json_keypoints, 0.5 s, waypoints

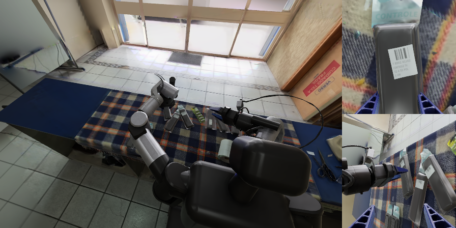R 417 80 214, 57 75 -34, 11 -47 -87, 55. L 521 386 35, 32 12 -94, 35 -94 -1, 42. Camera -103 195 800, 60 15 -79, 24 -97 0
{"right": {"points": [348.5, -10.3, 253.9, 412.6, 97.7, 246.5, 420.8, 62.0, 180.7]}, "left": {"points": [483.0, 371.0, 148.3, 531.6, 356.7, 35.1, 510.1, 415.1, 35.6]}}

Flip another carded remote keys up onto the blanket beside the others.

{"right": {"points": [348.8, -10.4, 254.1, 412.7, 97.7, 247.1, 421.1, 61.7, 180.5]}, "left": {"points": [467.9, 313.1, 249.6, 507.6, 303.6, 136.3, 495.8, 319.4, 132.6]}}
